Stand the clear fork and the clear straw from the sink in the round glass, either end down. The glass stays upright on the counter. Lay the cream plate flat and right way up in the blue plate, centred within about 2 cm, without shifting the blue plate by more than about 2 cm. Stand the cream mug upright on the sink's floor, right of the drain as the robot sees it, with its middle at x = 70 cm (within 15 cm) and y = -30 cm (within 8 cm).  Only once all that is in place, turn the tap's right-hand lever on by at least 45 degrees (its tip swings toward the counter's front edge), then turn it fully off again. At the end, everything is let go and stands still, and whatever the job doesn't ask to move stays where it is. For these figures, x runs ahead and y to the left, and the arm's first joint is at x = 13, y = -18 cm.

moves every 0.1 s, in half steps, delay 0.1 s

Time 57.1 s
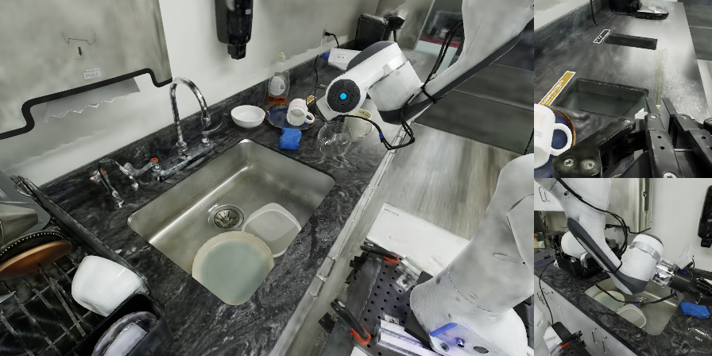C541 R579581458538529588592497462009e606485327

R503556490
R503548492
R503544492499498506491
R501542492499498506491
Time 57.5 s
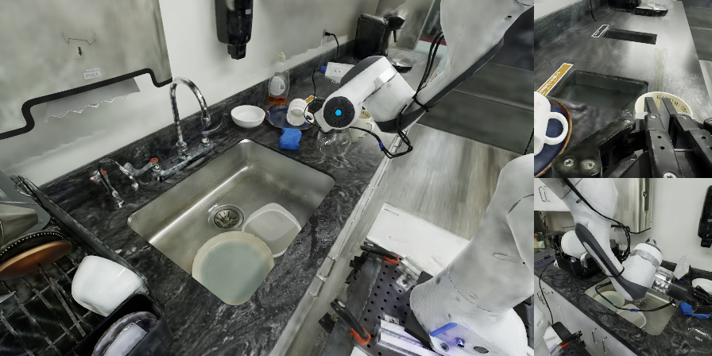C541 R579589458538529588592496461009e600487330

R501538492499498506491
R501536490497498506491
R501534490497498508491
R501534492497498508491
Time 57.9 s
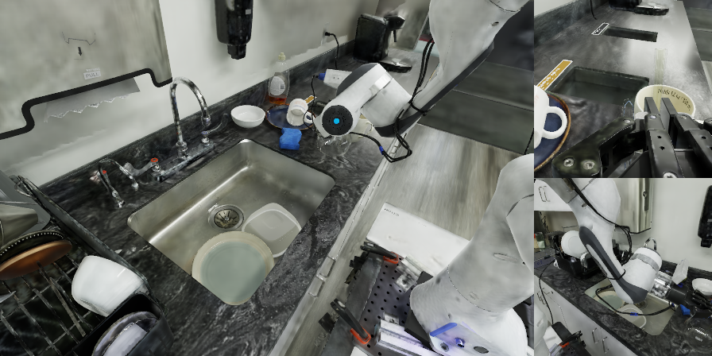C541 R579592457538528588592496462009e596488332

R501534492497498508491
R503530492497498508491
R501524492497498508491
R501518492497498508491
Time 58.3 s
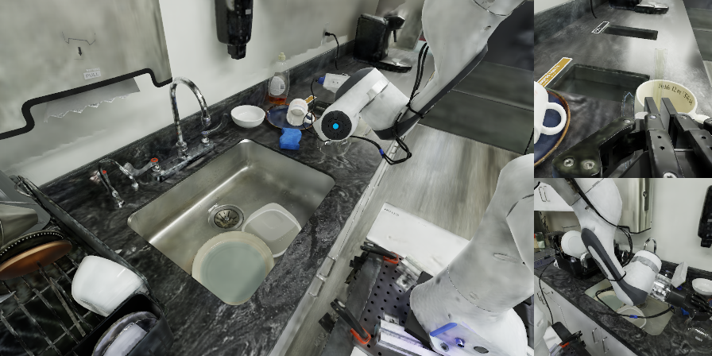C541 R579595457538528588592496462009e594488332

R501514492495498508491
R501514494495498508491
R503514494495498508491
R503510494497500506491
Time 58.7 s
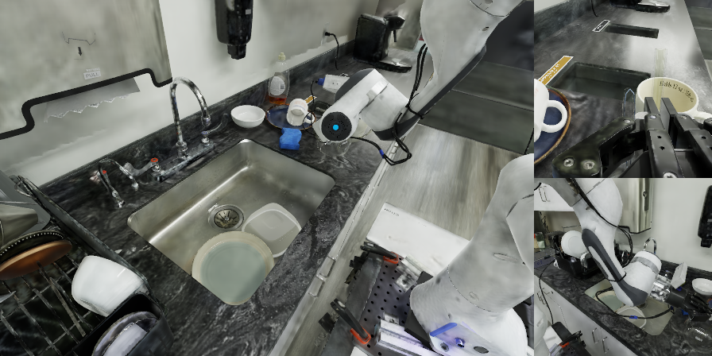C541 R579596457537528588592497462009e594488333

R505506494
R503504494
R501502494
hold
